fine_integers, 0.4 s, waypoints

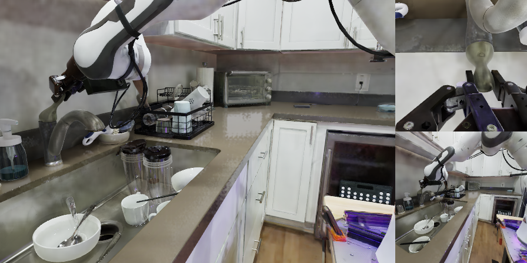R 882 -42 215, 77 -5 -64, 5 100 -1, 28. Camera 233 519 302, 35 -90 -24, -93 -36 1
88216,-4227,21518,560,22638,-404,2782

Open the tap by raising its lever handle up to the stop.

91198,-4806,22908,677,22584,-353,22
